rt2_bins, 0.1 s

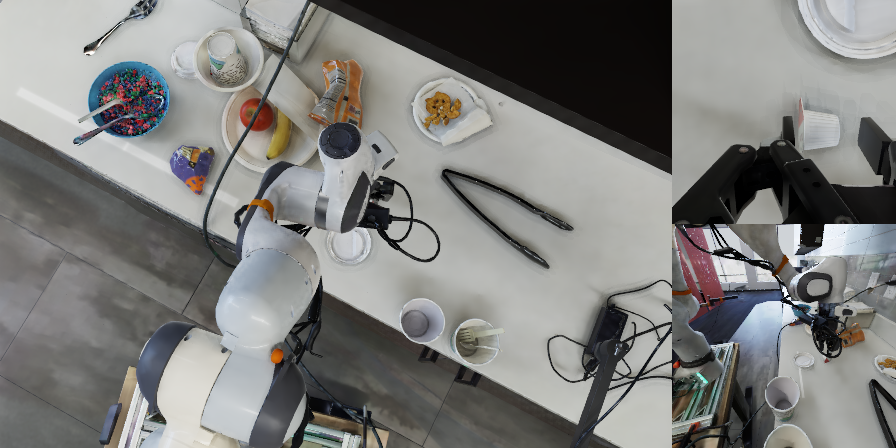R 565 -138 47, 0 -17 -99, -9 98 -17, 50. Camera 230 -147 1392, 19 4 -98, 23 -97 1

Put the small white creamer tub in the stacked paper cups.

0 128 128 127 129 128 129 111
